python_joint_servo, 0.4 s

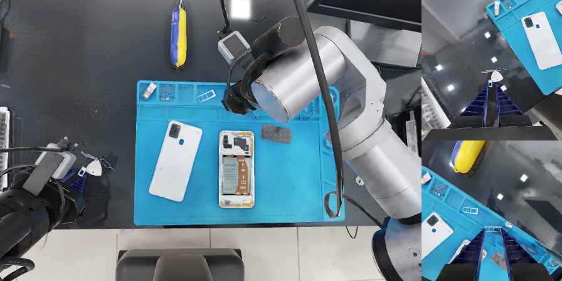R joints -58 -31 44 -71 -52 78 -84, 468 -124 35, 19 14 -97, 58 -81 0, 37. L joints -6 62 -36 -129 29 57 62, 296 199 31, 42 -26 -87, -51 -86 0, 20. Camera 301 11 693, 10 -11 -99, 1 -99 11
right.servo_j([-1.006, -0.533, 0.771, -1.241, -0.902, 1.367, -1.471])
right.gripper.move(0.037)
left.servo_j([-0.103, 1.089, -0.630, -2.259, 0.510, 0.986, 1.076])
left.gripper.move(0.020)

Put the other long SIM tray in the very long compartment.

right.servo_j([-1.009, -0.515, 0.772, -1.220, -0.893, 1.350, -1.455])
right.gripper.move(0.033)
left.servo_j([-0.077, 1.097, -0.621, -2.261, 0.497, 0.973, 1.063])
left.gripper.move(0.019)
